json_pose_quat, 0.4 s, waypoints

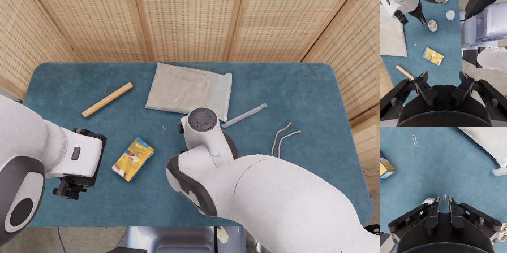R 467 -16 50, -1 0 -100, 47 -88 0, 22. L 337 242 326, 2 0 -100, -100 3 -2, 85. Camera 263 -6 860, 36 3 -93, 10 -100 0
{"right": {"position": [0.467, -0.016, 0.050], "rotation": [0.001, -0.970, -0.243, 0.003], "gripper": 0.022}, "left": {"position": [0.337, 0.242, 0.326], "rotation": [0.006, -0.696, 0.718, -0.007], "gripper": 0.085}}

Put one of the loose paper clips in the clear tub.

{"right": {"position": [0.468, -0.018, 0.018], "rotation": [-0.001, -0.967, -0.253, 0.002], "gripper": 0.021}}
